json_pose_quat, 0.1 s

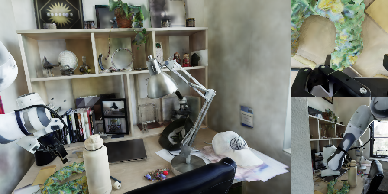R 533 328 99, 25 -4 -97, 16 99 0, 88. Camera 63 -385 523, 88 44 -19, 43 -90 -6
{"arm": {"position": [0.533, 0.328, 0.099], "rotation": [0.125, 0.081, 0.989, -0.008], "gripper": 0.088}}

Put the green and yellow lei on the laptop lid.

{"arm": {"position": [0.522, 0.323, 0.112], "rotation": [0.132, 0.090, 0.987, -0.015]}}
